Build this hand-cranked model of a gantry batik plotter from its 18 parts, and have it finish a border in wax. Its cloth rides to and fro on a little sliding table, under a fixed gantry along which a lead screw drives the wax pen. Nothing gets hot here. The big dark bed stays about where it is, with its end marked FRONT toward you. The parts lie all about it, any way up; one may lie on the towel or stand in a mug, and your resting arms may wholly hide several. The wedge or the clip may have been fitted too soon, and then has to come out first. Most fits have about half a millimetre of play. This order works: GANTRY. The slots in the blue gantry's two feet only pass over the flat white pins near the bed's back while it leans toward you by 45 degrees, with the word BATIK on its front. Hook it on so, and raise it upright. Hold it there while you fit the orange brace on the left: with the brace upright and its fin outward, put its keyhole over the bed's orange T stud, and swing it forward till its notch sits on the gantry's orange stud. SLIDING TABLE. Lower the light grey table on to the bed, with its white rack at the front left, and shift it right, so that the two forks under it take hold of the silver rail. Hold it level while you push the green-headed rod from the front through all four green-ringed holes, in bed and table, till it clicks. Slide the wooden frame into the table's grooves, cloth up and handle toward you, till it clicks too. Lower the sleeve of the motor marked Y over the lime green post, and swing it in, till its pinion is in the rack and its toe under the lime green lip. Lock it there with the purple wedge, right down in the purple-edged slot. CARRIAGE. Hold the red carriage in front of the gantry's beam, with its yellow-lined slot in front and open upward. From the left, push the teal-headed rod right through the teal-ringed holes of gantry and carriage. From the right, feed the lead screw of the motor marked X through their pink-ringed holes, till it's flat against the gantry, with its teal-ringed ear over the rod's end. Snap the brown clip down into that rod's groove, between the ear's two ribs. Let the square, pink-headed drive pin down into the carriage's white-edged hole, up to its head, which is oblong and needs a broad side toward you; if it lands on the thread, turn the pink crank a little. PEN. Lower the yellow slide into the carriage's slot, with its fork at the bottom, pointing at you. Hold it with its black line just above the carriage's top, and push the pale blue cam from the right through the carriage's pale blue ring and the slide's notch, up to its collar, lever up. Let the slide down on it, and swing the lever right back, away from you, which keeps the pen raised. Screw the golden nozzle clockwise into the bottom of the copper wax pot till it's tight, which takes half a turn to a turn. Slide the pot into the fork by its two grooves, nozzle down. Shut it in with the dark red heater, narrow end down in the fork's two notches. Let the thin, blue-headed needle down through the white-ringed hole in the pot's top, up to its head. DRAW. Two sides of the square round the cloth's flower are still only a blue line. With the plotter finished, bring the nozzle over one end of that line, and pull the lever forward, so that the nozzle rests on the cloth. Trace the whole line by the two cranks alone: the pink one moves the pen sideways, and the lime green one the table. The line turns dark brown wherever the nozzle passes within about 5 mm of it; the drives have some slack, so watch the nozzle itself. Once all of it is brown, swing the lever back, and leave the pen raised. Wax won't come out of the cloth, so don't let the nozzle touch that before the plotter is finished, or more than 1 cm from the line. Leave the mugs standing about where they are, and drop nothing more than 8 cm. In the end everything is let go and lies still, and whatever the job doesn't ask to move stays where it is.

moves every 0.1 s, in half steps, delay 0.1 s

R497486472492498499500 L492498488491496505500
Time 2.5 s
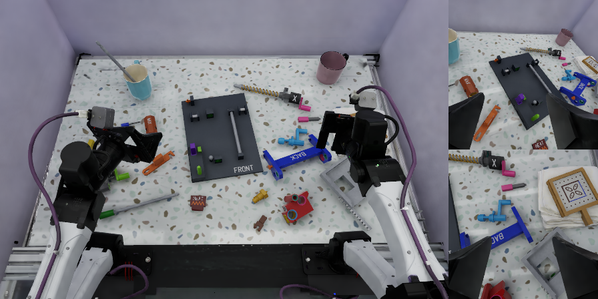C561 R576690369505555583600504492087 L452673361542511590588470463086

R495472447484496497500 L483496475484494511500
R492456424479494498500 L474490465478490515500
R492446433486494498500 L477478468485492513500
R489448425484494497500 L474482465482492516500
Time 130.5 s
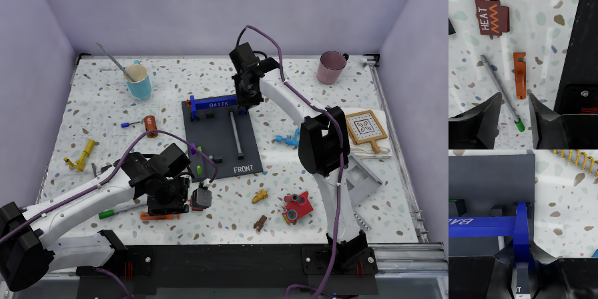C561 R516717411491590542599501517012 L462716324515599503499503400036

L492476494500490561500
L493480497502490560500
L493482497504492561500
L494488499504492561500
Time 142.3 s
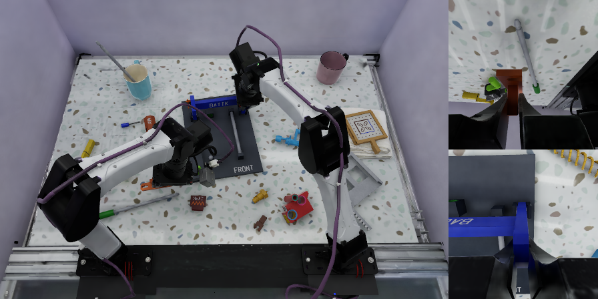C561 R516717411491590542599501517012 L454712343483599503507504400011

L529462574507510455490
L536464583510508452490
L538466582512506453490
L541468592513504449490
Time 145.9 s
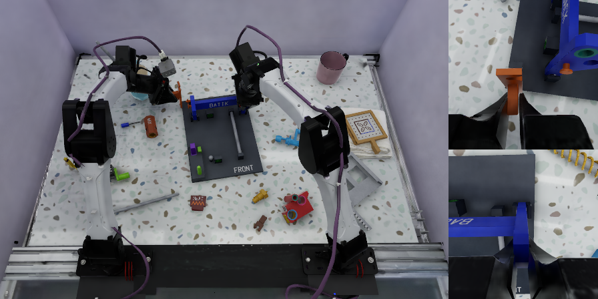C561 R516717411491590542599501517012 L462720421583550526531498405012

L518488510511508490490
L518488510511508490490
L518488510511508490490
L518488510511508490490
L517490507511508490490
L514490504508506492490
L511490500504504495490
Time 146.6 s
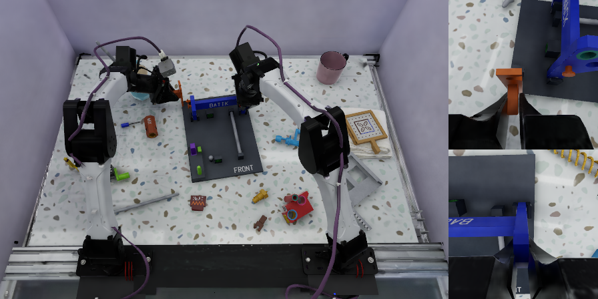C561 R516717411491590542599501517012 L463720422585546526529501404012

L507492499
L505494498
L501496498
hold
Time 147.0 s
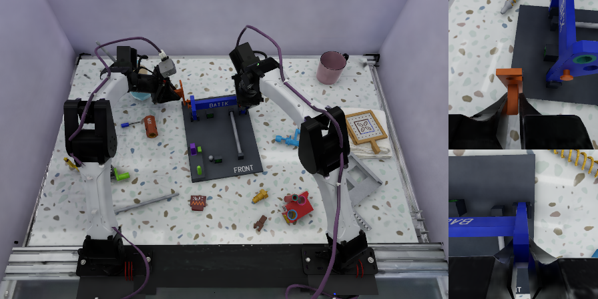C561 R516717411491590542599501517012 L465719422586544525527501404012

hold
hold
hold
hold
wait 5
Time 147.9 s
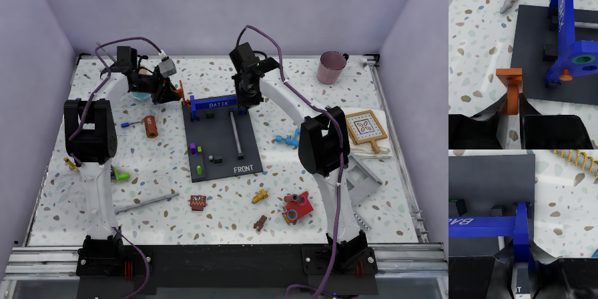C561 R516717411491590542599501517012 L465719422586544525527500404012

L497498501
L497498503
L504498502
L511500500498498499490
L513502501
L513502501
L513504501
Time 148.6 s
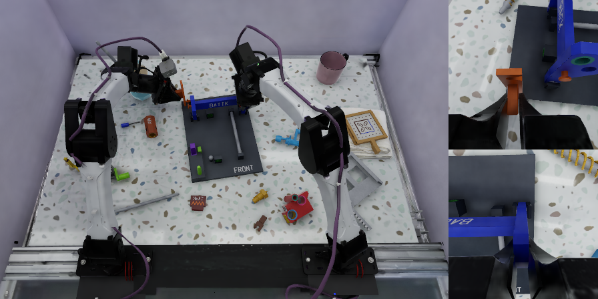C561 R516717411491590542599501517012 L465719422586544524527500404012

L510504502
L513504501
L514504502
L516504503
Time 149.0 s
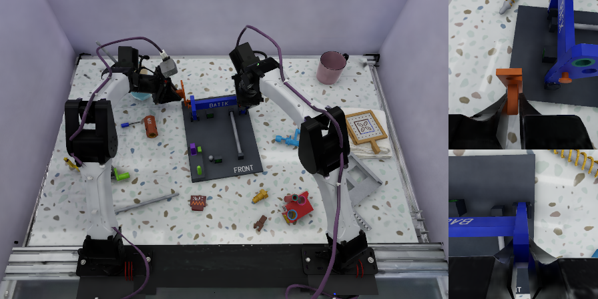C561 R516717411491590542599501517012 L466719422586545525528500404012

L517504501499500502490
L512500503
L507496505502500501490
L507496503
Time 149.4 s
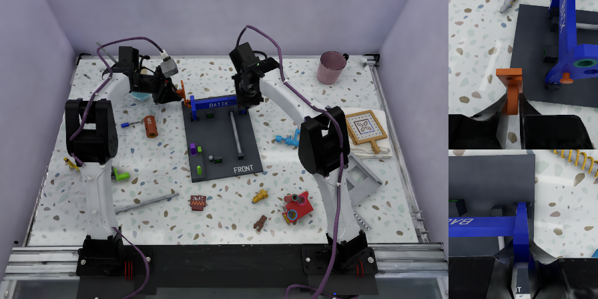C561 R516717411491590542599501517012 L466720422586545525528500404012

L507496503
L507496503
L507496503
L507496503
L507496503
L507496503
L507496503
L507496503
L506496502
L504496502
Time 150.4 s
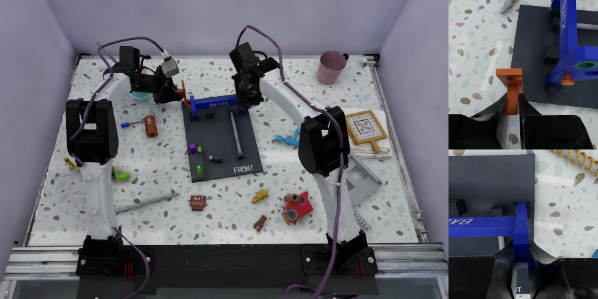C561 R516717411491590542599501517012 L466719422585545526528501404012

hold
hold
hold
hold
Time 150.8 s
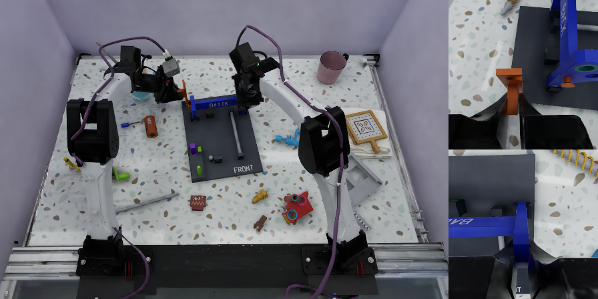C561 R516717411491590542599501517012 L467719423585545526528501404012

L504494500
L512488503500502500490
L514488502500504500490
L517488501503508499490
L522486499502512494490
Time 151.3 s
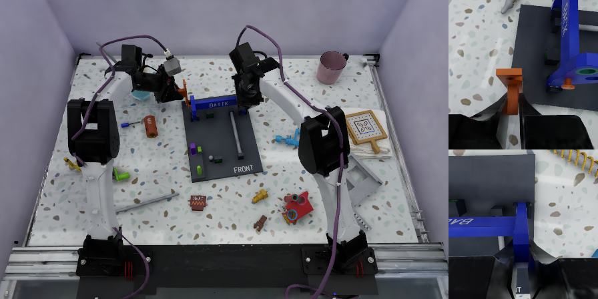C561 R516717411491590542599501517012 L467719423584548525529500404012

L526484496504514491490
L527484499507516490490
L528484501509516489490
L526488500509516489490
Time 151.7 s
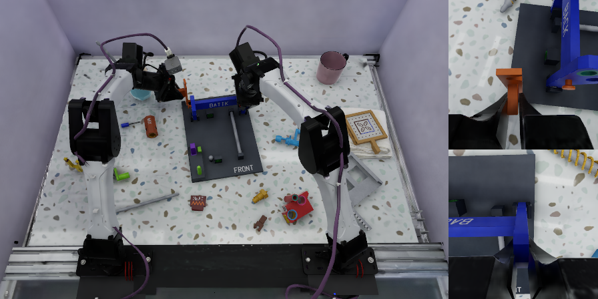C561 R516717411491590542599501517012 L467719423584549524528498404012

L520494500509514489490
L515498500510512491490
L513500499508510491490
L513500499508510491490
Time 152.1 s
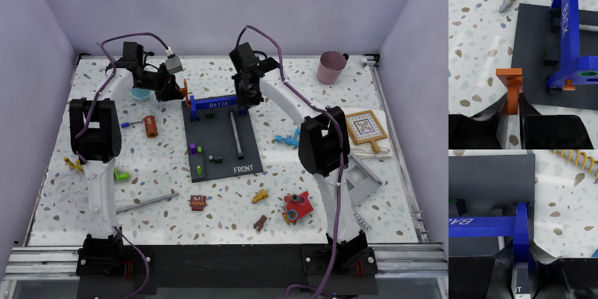C561 R516717411491590542599501517012 L467719423584549523527498404012

L513500499508510491490
L515500500508510491490
L515500500508510491490
L515500500508510491490
L513500499508508491490
L511500500508508492490
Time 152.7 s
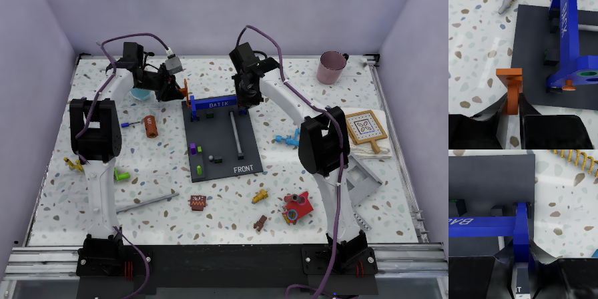C561 R516717411491590542599501517012 L468719423585547522526499403012

L509498500505506493490
L511498500503504497490
L509498500
L504498500
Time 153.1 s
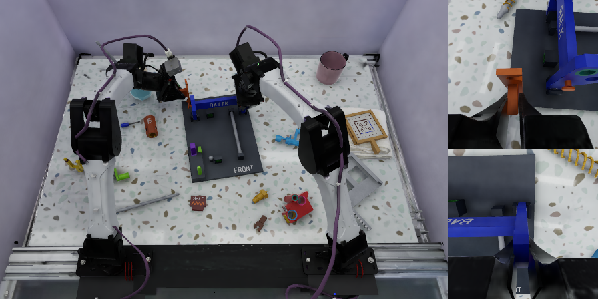C561 R516717411491590542599501517012 L469719423587544521523501403012

hold
hold
L500486504513502499490
L500470509529506498490
L496470509540506498490
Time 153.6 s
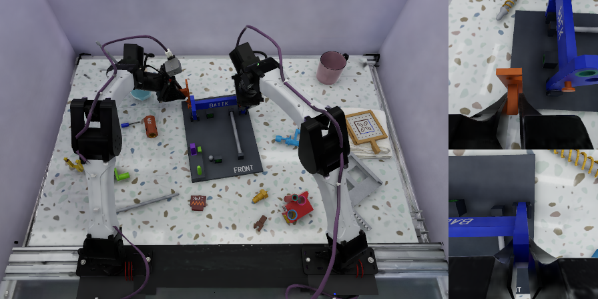C561 R516717411491590542599501517012 L469719423588542521522503403012

L491472511546506498490
L492474508551504503490
L495478507554504506490
L499478506558502512490
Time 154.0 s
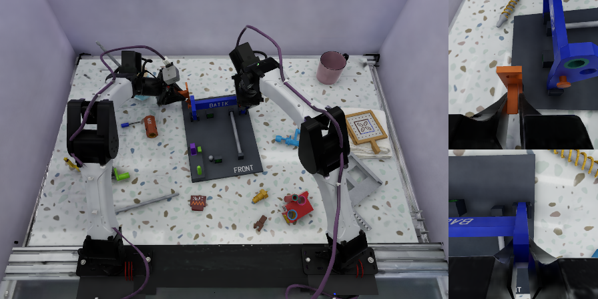C561 R516717411491590542599501517012 L469720421590536525518522404012

L502478505557500514490
L501480503555498515490
L501482503552496516490
L500486500546494516490
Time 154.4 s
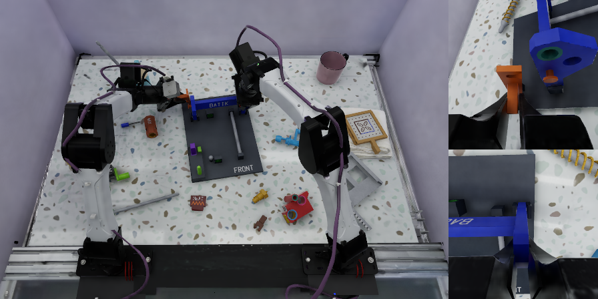C561 R516717411491590542599501517012 L469721419589533531515544411012

L499490497539494517490
L500488500530492515490
L499488502521490516490
L500484504518490514490
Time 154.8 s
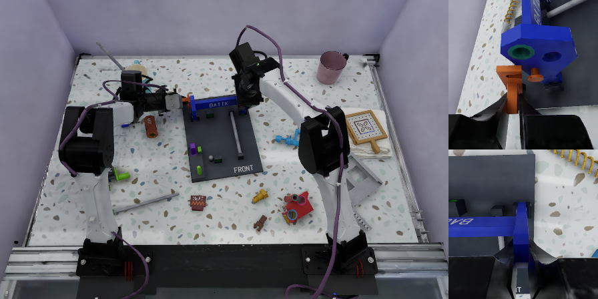C561 R516717411491590542599501517012 L470721418588532536513556418012

L499482506516488513490
L501480507519490512490
L501478507523490512490
L501478507526490511490
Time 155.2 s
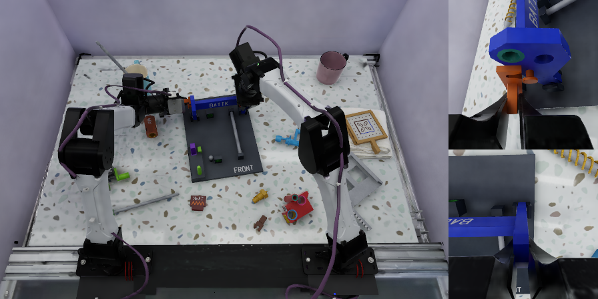C561 R516717411491590542599501517012 L470721417586532539513561422012

L499478506529492513490
L499480506530492511490
L499480506531492509490
L500488504528492510490
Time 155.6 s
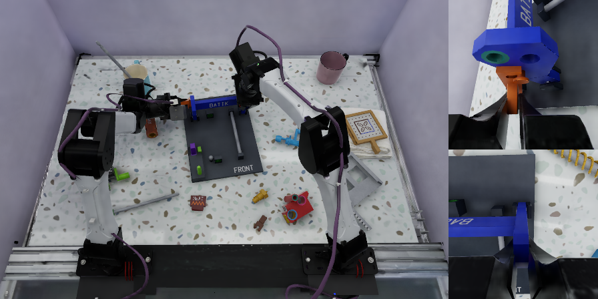C561 R516717411491590542599501517012 L470722416585529543511570430012

L500494504526492509490
L499498506522492510490
L501502503518494508490
L500504500514494508490
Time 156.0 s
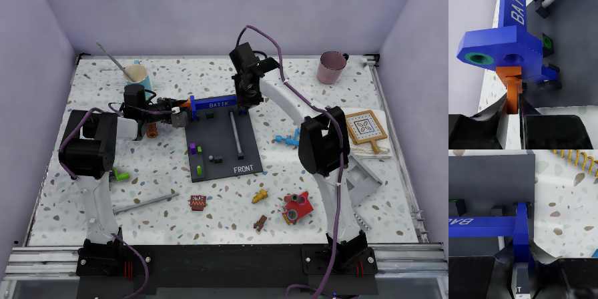C561 R516717411491590542599501517012 L470723416584527546511575435011

L501508498512494507490
L501510498510496507490
L498506499508496506490
L497502503507498505490
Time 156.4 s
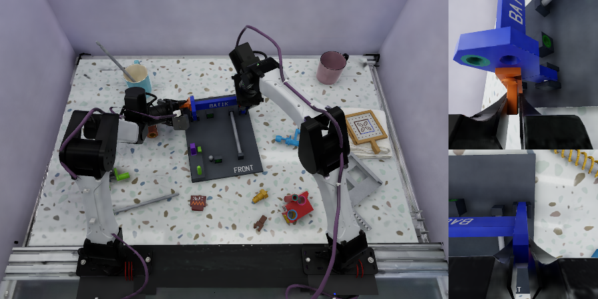C561 R516717411492590542599501517012 L470723416583526548511578438011

L497502503507498505490
L497502503505498504490
L497502503505498504490
L497504503505498504490
L497504503505498504490
L497502501505498504490
L497502503505498504490
L497504503505498504490
L497502501505498504490
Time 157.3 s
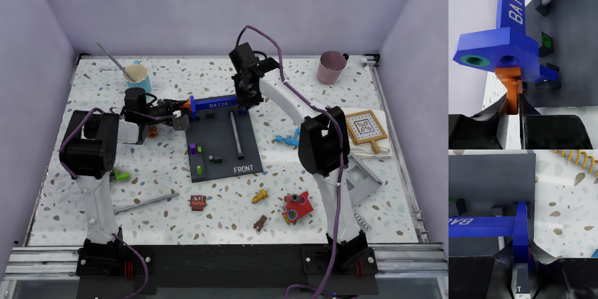C561 R516717411492590542599501517012 L470723416583526549511578438011

L497502501505498504490
L497502501
L497502501
L497504501
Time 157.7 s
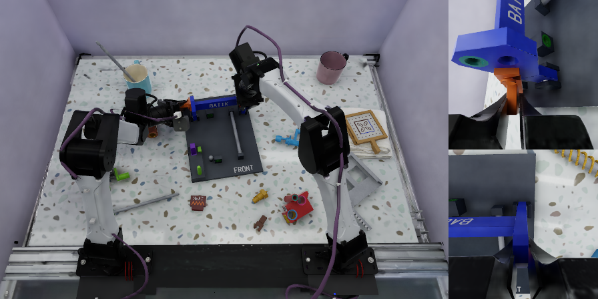C561 R516717411492590542599501517012 L470723416583526549511579440012

L497502501
R500500500500500500531 L497502501501498503514
R500500500500500500531 L497504501499498502510
R499500502500498500527 L497502503497498501509
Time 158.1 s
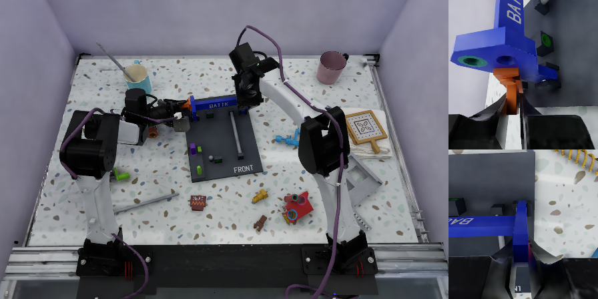C561 R516715410491590542599503514041 L472723415584526548507582444022

R497510507501494498500 L487504505490494498500
R499524506500494496500 L484504506488492497500
R500530504498494495500 L485506504488492497500
R501530503498494495500 L487504505489492495500
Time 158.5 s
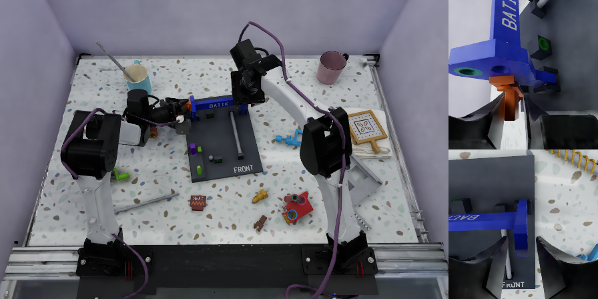C561 R516714410491590543599503515042 L472723415584526548507582444022

R504532495494494493500 L490506502489496495500
R508534486491496492500 L494504499488498497500
R505504485492496492500 L480492487491496496500
R501474483497496492500 L464482473489494495500
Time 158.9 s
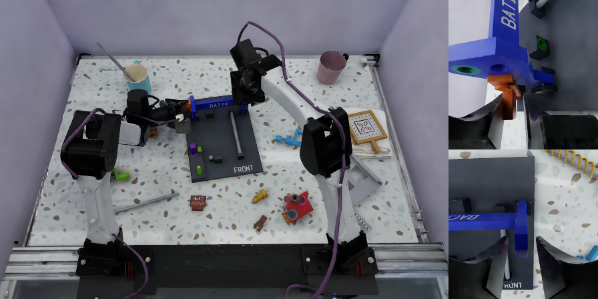C561 R516714410491590543599502516042 L472724415584527548509580440022

R498456484501494494500 L457476464487494494500
R520458469499496493500 L453474458481486494500
R542474444491496490500 L457476459475480493500
R548480436489496491500 L466488463475480493500
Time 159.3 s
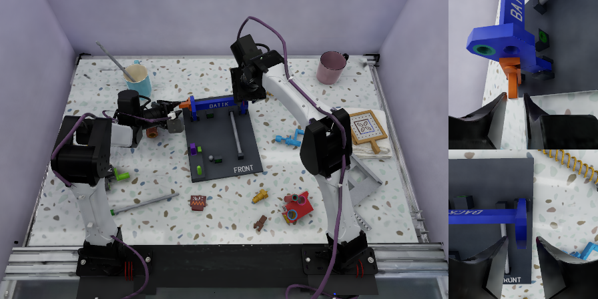C561 R518710407492591541598500518042 L465719409581529551515574434022

R556468431492494492500 L467494466470476494500
R558458432498494495500 L467502470468474493500
R560464432499494497500 L468506469467472495500
R561466435499494497500 L469504471470472494500
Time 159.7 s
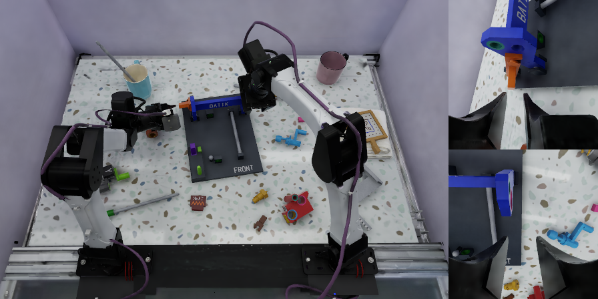C561 R527705396494592538598498521042 L462717404578533554524564427022

R558468438499492497500 L470504474470472494500
R559476434495492496500 L470506474470472494500
R548484445495492496500 L472508479476476496500
R553486443493492495500 L471508476476474496500
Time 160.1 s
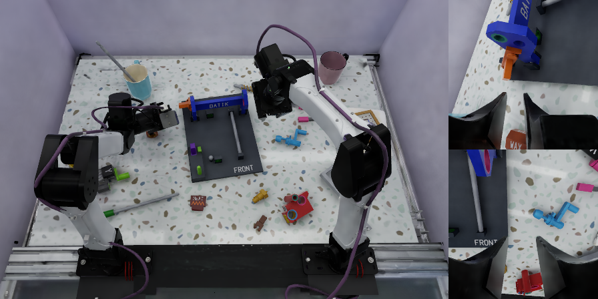C561 R534701389495592539597496523042 L460716401574536557533555423022

R560490437492490494500 L471508476476474496500
R571492426488490493500 L469508471472472494500
R558492436489492495500 L472506479478476495500
R558492436489490495500 L472508479478476495500
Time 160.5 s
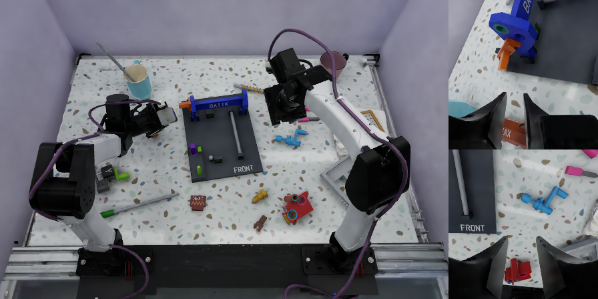C561 R543698382495593537597495526042 L458715397569540560542545421022

R558498432487486494500 L471510476476474494500
R569504421483484493500 L471512472475472493500
R558502432485486494500 L474508475478476495500
R560500432485486494500 L473506477478474495500
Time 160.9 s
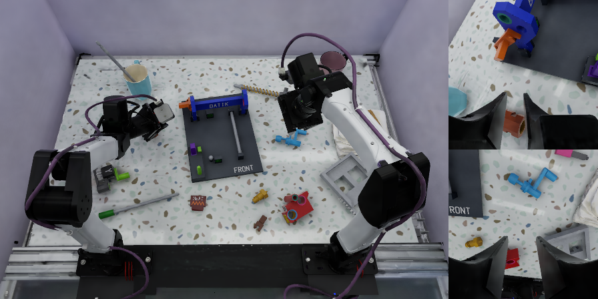C561 R553696374496594534595493530042 L455715394565544562551536421022

R561502431485484495500 L472510475476472494500
R571508422483484495500 L469510471475470493500
R554508436486486496500 L473510477480476496500
R552508435486484498500 L473510477481476494500
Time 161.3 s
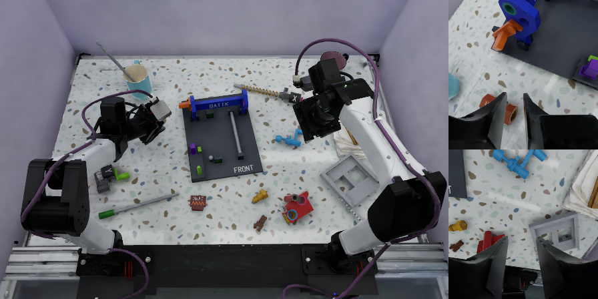C561 R563694366496595532593492535042 L453714390560549564560525424022

R552510435486482498500 L472512475479474493500
R565516426483480499500 L470512469475470491500
R572516420484478497500 L470508469474468491500
R568518418485476500500 L470508469474468491500
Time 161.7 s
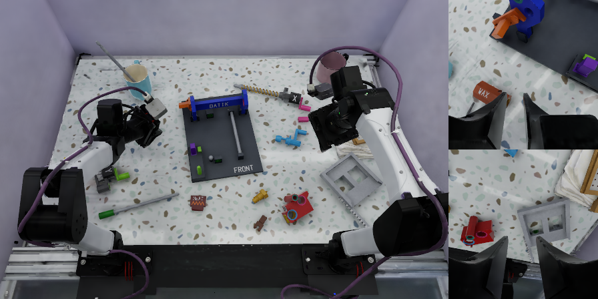C561 R573694360496596529592492539042 L451714387556552565568516429022

R563520421485474500500 L468512469473468492500
R563530425487474501500 L467516466471466492500
R563536431488472502500 L467518461469464491500
R557538440490474502500 L468520462471466492500
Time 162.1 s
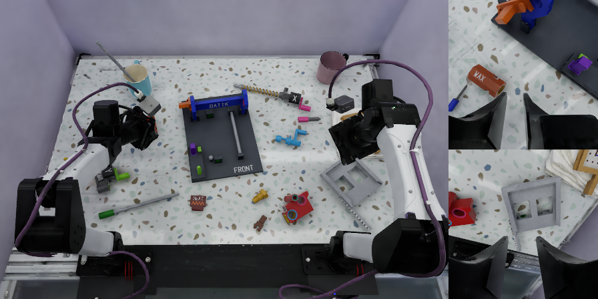C561 R585696350496596527589491545042 L448714383550557565578504437022

R547554457491476505500 L470520463472468490500
R537570475493480506500 L471518466474468491500
R534586487494482508500 L471518466474468491500
R522566499497486507500 L476516474481474494500
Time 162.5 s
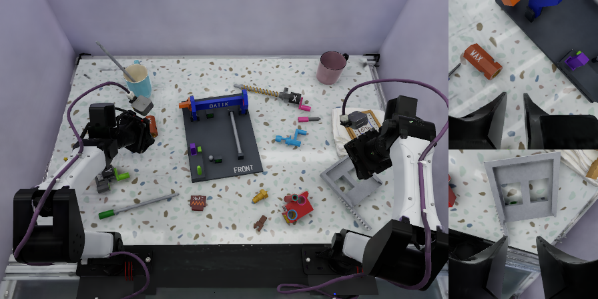C561 R594704344495597523586493550042 L445714378544562564586492449022

R502566525499484508500 L475516472481474494500
R482568540499482508500 L475516472480474496500
R473576543495484511500 L473516471478474495500
R469568537495486511500 L475514476482476496500
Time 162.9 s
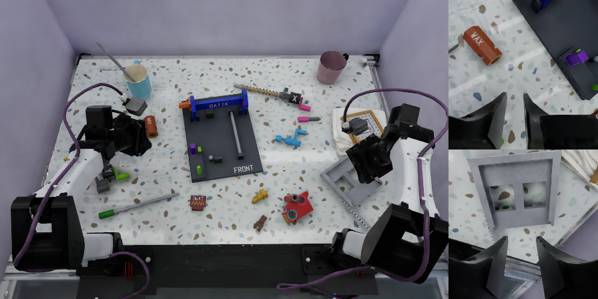C561 R596712348492597522584494555042 L443715374540566563590484459022

R477558527496490509500 L475514476483474495500
R480552515497494507500 L476512479483474495500
R482550507494496508500 L476510479485476495500
R482546501494496508500 L478510480486478496500
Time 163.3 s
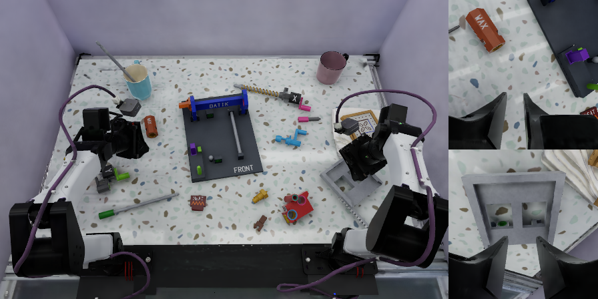C561 R595719352491597522582495557042 L441715371537570562593478470022

R481542498494498508500 L481512483488482497500
R480532496494498508500 L480506491490482498500
R481524494494498508500 L478502495492482499500
R482518492492498508500 L477498499494482499500
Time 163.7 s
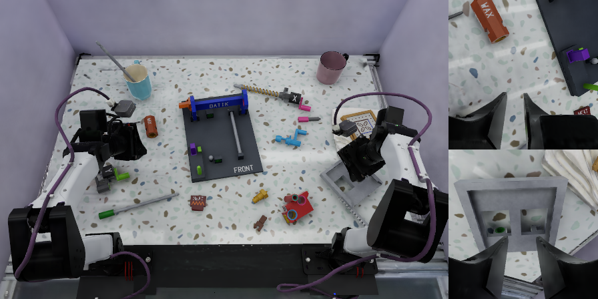C561 R596721353491597522582494557042 L439715369535572560594473478022

R482516492492498509500 L476492505496482498500
R481516489492498509500 L479490508500486500500
R481516489492498509500 L484490511501490503500
R480514491494498508500 L488490512505494504500
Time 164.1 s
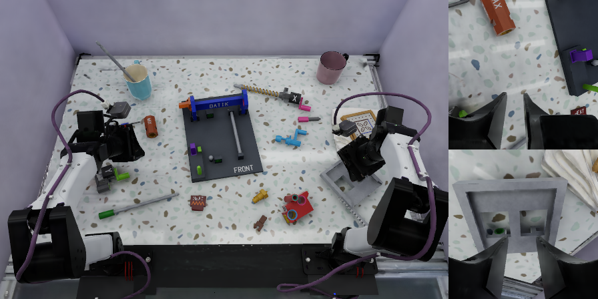C561 R596722353491597522582495557042 L438716368533573560594470485022

R480514491494498508500 L487488514505496504500
R482512490494498508500 L489488515507498505500
R487512490493498506500 L489488515507498505500
R491508490494500504500 L490490513505498504500
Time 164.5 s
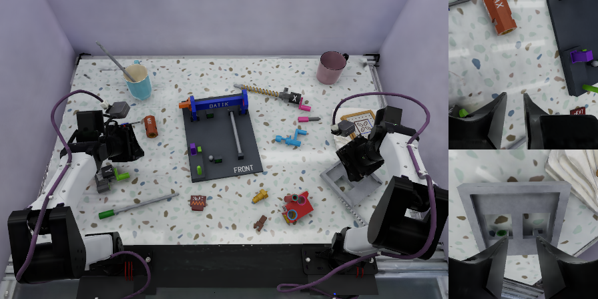C561 R594722353488597521581497558042 L438715368532573560595471486022

R493506491 L491492511505498504500
R497502492 L494496508
R498502495 L496500505
hold
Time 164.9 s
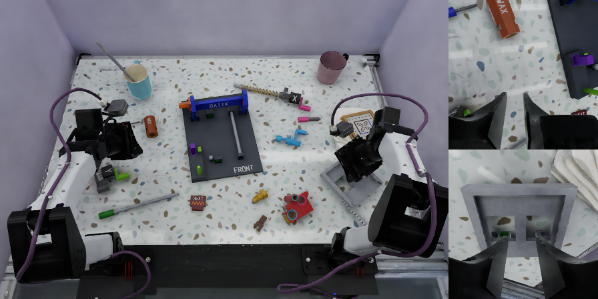C561 R594723352487597520581499558042 L437714369530573561595472487022

L491500490493488495500
L482502477485476489500
L475502463476464485500
L475504452469458480500
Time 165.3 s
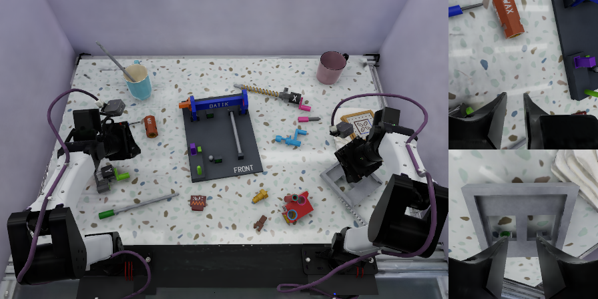C561 R593723352487597519582499558042 L434714368527574562595470495022

L477508447466456479500
L479510443465454476500
L478510440463452475500
L479510438463452475500
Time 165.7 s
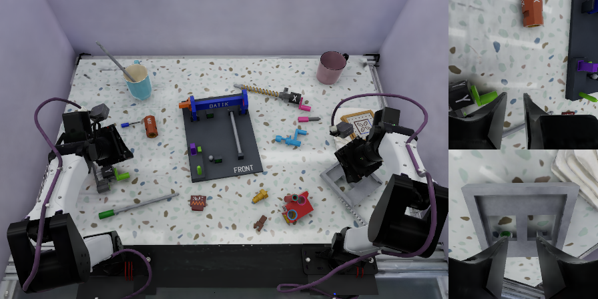C561 R593723352487597519582499558042 L429714363521580557591462520022

L481510439463452475500
L481510439465452476500
L483512438463452475500
L484510436463452475500
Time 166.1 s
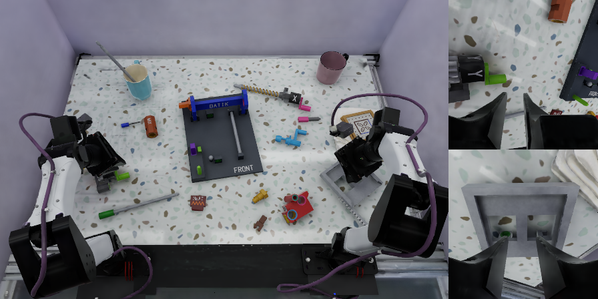C561 R593723352487597519582499558042 L424715356516585550579459545022

L486510437463452475500
L487510435463452475500
L487512435463450475500
L488512433463450475500
